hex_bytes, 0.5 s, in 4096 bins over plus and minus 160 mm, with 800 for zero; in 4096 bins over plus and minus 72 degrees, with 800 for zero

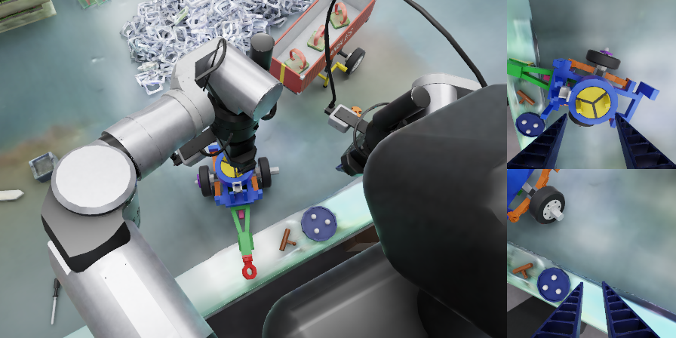R 197 803 317, -36 93 11, 61 14 78, 27. L -46 757 311, -12 99 -6, -48 0 88, 65. Camera 918, 0 94 35, 100 0 0

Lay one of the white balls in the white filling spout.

6FF5D397F77070D9CDBC88F277E82278679CA1B5FA
